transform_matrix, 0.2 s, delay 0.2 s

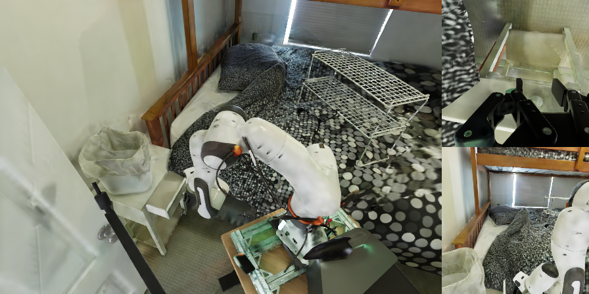R 423 351 -131, 40 17 -90, -71 68 -18, 47. Camera -297 464 970, 64 -27 -72, -39 -92 0
matrix: -0.580 -0.712 0.395 0.423 -0.715 0.678 0.171 0.351 -0.390 -0.184 -0.902 -0.131; gripper: 0.047

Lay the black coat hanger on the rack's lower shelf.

matrix: -0.602 -0.704 0.377 0.416 -0.709 0.688 0.154 0.347 -0.368 -0.174 -0.913 -0.124; gripper: 0.046
